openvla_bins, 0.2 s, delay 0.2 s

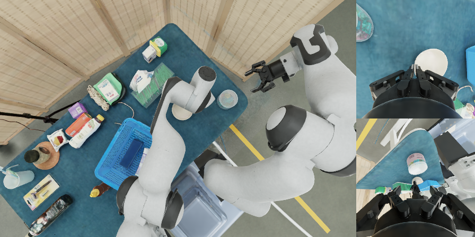R 349 -176 860, -75 35 56, 19 93 -32, 85. L 67 -89 960, -13 24 96, -72 65 -25, 5. Camera 1016, 0 -10 -99

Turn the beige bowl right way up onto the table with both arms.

128 128 128 128 128 128 255 128 128 128 128 128 128 1
